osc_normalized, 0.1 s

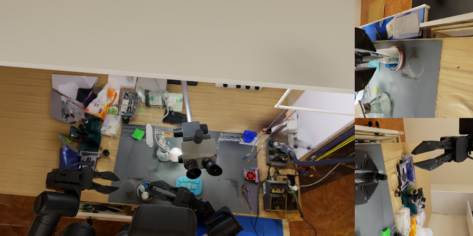R 266 73 104, 29 92 -28, 95 -30 0, 18. L 257 225 152, 8 -69 -72, 99 11 0, 28. Camera 47 -31 1275, 43 2 -90, 9 -100 2

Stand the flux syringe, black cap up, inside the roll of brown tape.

[0.005, 0.015, -0.024, 0.000, 0.000, 0.000, 1.00, 0.000, 0.000, 0.000, 0.000, 0.000, 0.000, 0.48]
